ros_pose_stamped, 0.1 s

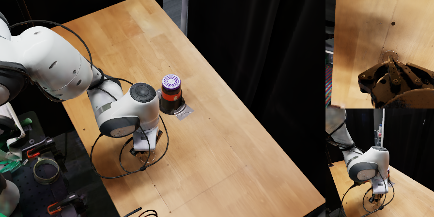R 492 -53 32, -1 0 -100, 94 34 -1, 0. Camera 295 -613 1157, 24 51 -83, 90 -43 -1
pose: {position: {x: 0.4920, y: -0.0532, z: 0.0320}, orientation: {x: -0.575, y: -0.818, z: 0.002, w: 0.004}}
gripper: {position: 0.0000}

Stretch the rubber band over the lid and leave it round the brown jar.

pose: {position: {x: 0.4927, y: -0.0537, z: 0.0204}, orientation: {x: -0.575, y: -0.818, z: 0.000, w: 0.002}}
